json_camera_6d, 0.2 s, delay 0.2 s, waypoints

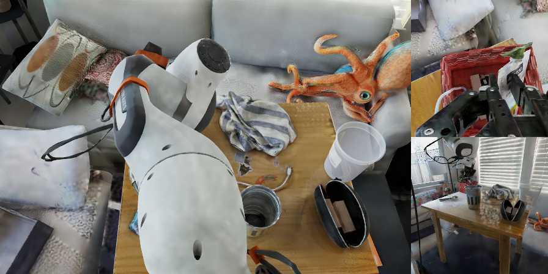R -145 -71 863, -47 20 86, 41 -82 41, 22. Camera 800, 1 -54 -84
{"arm": {"position": [-0.145, -0.071, 0.863], "rotation": [-0.786, -0.541, -0.298, 0.406, -0.816, 0.411], "gripper": 0.022}}

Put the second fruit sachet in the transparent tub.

{"arm": {"position": [-0.164, -0.108, 0.807], "rotation": [-0.794, -0.523, -0.310, 0.380, -0.825, 0.418], "gripper": 0.000}}
